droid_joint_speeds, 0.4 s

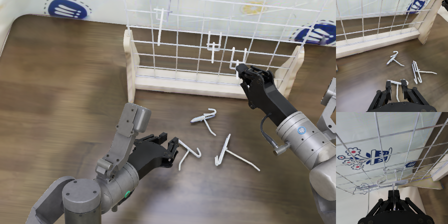R joints 5 10 -11 -92 110 27 -16, 552 -60 226, 78 61 -13, -17 0 -99, 3. L joints 3 29 30 -109 -46 30 12, 441 66 113, 71 -47 -52, -39 -88 27, 20. Camera 131 36 905, 42 4 -90, 10 -100 0

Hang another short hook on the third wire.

[0.00, 0.00, 0.00, 0.00, 0.00, 0.00, 0.00, 1.00, -0.05, 0.01, 0.45, 0.12, 0.61, -0.11, 0.20, 0.70]
